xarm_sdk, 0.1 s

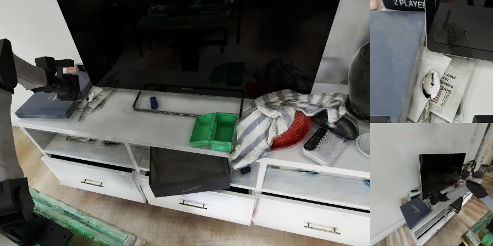R 476 334 87, 69 29 -67, 38 -93 -1, 25. Camera -27 -467 700, 60 37 -71, 42 -90 -11
arm.set_servo_cartesian([475.8, 334.2, 86.6, -179.5, -48.0, 22.0])
arm.set_gripper_position(292)

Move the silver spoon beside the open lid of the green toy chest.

arm.set_servo_cartesian([470.5, 337.2, 62.0, -180.4, -46.4, 23.1])
arm.set_gripper_position(290)
